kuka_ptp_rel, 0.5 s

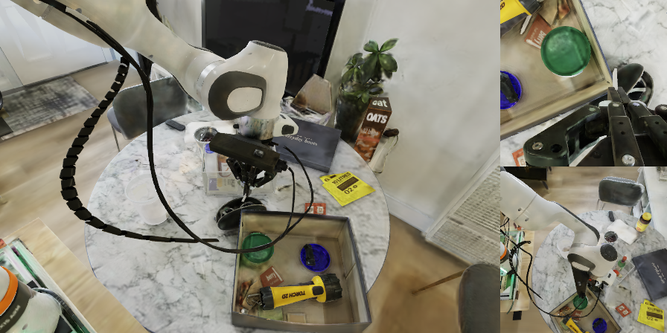R joints -4 15 -17 -119 -1 125 -30, 493 -210 221, -20 -4 -98, -16 99 -1, 2. Camera 133 -465 742, 59 41 -70, 59 -81 3

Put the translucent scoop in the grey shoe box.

PTP_REL {A1 -8.62, A2 8.88, A3 0.47, A4 6.45, A5 -0.92, A6 5.87, A7 -23.30}
GRIP(0.5)
